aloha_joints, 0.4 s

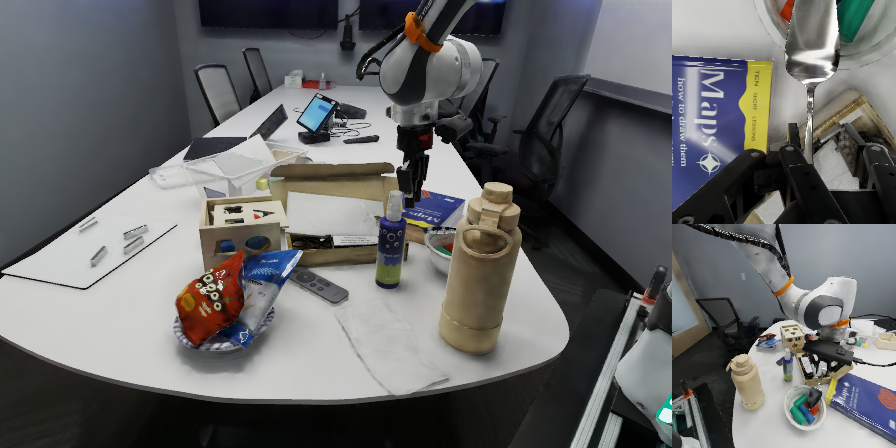R joints 9 16 -25 -129 6 141 -34, 502 -149 124, -8 -3 -100, -23 97 -1, 34. Camera 78 566 448, 61 -67 -43, -73 -68 2
[0.161, 0.280, -0.431, -2.252, 0.103, 2.458, -0.588, 0.39]

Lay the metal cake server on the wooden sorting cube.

[0.141, 0.350, -0.408, -2.253, 0.149, 2.524, -0.622, 0.40]
